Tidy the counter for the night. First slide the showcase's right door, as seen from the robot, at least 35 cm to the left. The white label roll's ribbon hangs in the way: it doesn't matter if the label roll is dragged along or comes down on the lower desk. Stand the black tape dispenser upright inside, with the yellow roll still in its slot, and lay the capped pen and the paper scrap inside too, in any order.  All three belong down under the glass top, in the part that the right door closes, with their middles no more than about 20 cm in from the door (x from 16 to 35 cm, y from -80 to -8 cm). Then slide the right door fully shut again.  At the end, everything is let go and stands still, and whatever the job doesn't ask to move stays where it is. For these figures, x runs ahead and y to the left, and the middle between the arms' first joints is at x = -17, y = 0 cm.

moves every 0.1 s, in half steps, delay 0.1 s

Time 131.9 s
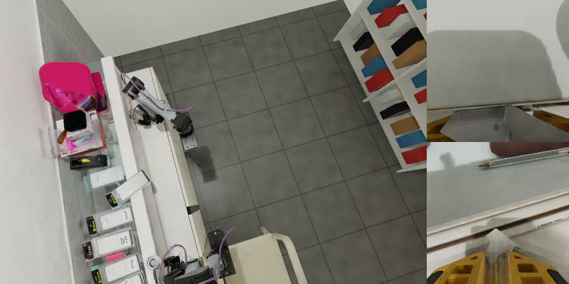C576 R384853378428569505501494600014 L438817175429570490483496598044

R503502499 L500492487494492498500
L500492487494492498500
R503502499 L500492487494492498500
L500492487494492500500
R492502498500488500500 L500492487494494498500
R484502497499476502500 L500492487494492498500
R477502494499466504500 L500492487494492498500
R471504493499462504500 L502492488494492498500
R468504489501462503500 L500492487494492498500
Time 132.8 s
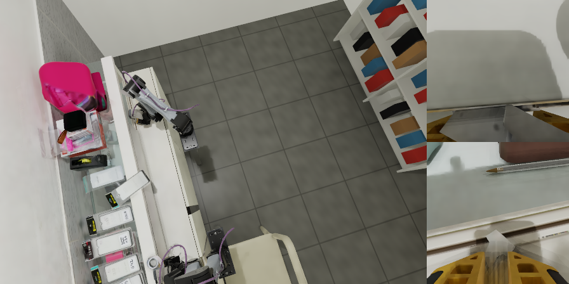C576 R380853378425566494487495599014 L438817175429570490483496598044

R469506486501462503500 L500492487494492498500
R470506484500468500500 L500492487494492498500
R470508484498474499500 L502492488494494498500
R470510482498482499500 L500492487494492498500
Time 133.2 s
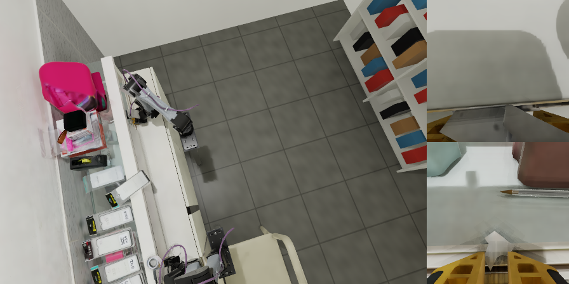C576 R374852376425563480471495595014 L438817175429570490483496598044

R471512484499488497500 L500492487494492498500
R480512485499492497500 L500492487494492500500
R482514484497496497500 L500492487494492498500
R485512487 L500492487494492498500
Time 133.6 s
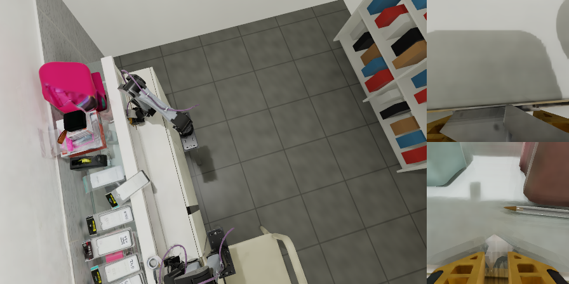C576 R370853375426562475465496594014 L438817175429570490483496598044

R485512489498500499500 L502492488494492498500
R489512490 L500492487494492498500
R486510491497504501500 L500492487494492498500
R484510491 L500492487494492498500
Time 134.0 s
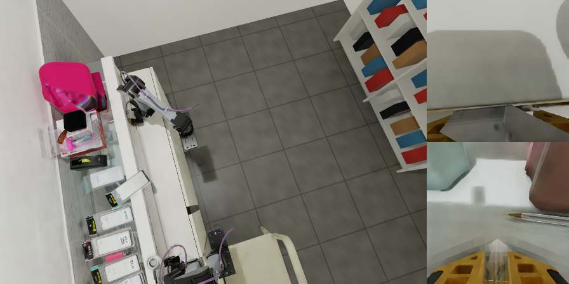C576 R368853374426562473463497593014 L438817175429570490483496598044

R482510490496504501500 L500492487494494498500
R485510493497506501500 L500492487494494498500
R491510495 L502492488494492498500
R495510496 L500492487494492498500
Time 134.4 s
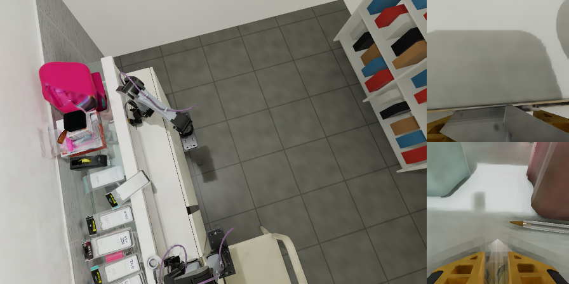C576 R367853373425561472463498593014 L438817175429570490483496598044

R495510496 L500492487494492498500
R495510496 L502492488494492498500
R495510496 L500492487494492498500
R497510497 L502492488494494498500
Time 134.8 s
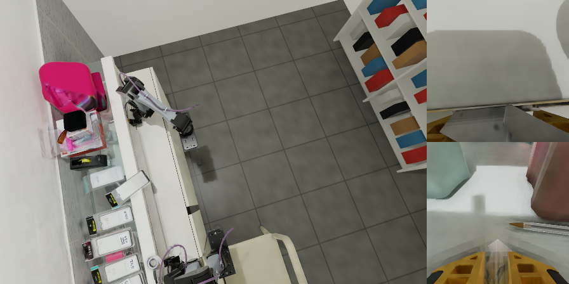C576 R366853373425560472464498593014 L438817175429570490483496598044

R500510500 L502492488494492498500
R502510501 L500492487494492500500
R502510501 L500492487494494498500
R502510501 L500492487494492498500
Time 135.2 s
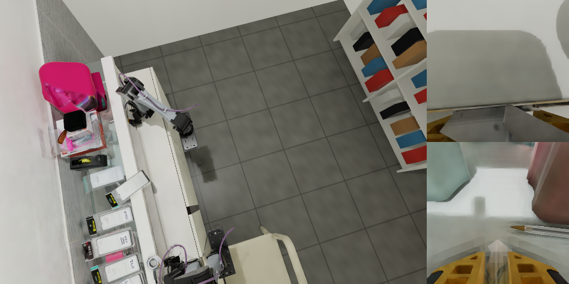C576 R366854373424559472464498593014 L438817175429570490483496598044

R502498501 L500492487494492498500
R502488501 L500492487494494498500
R504474501501502498500 L500492487494492498500
R506460502499502502500 L502492488494492498500
R525454512498502506511 L500492487494492500500
R537452521498502512511 L500492487494492498500
R537448529501500517506 L500492487494492498500
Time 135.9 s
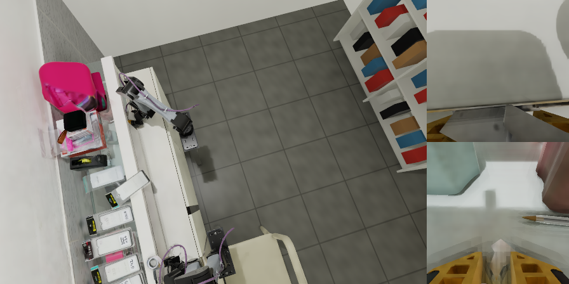C576 R371853371427561470465503593024 L438817175429570490483496598044

R521452532505500518500 L500492487494492500500
R514454528508496520512 L502492488494494498500
R507452523510494522512 L500492487494492498500
R507450523510494522506 L500492487494492498500
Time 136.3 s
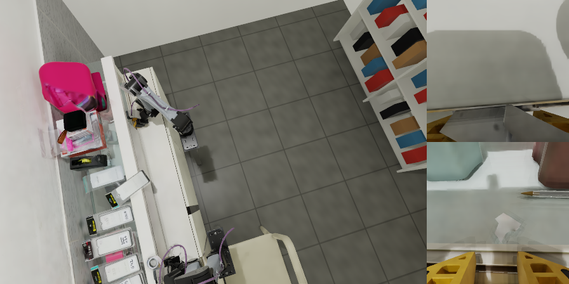C576 R378852373426560470467506594035 L438817175429570490483496598044

R505448525509494524500 L502492488494492498500
R496448524511494525500 L502492488494492498500
R493448523511492525500 L502492488494492498500
R493448523511492525500 L500492487494492498500
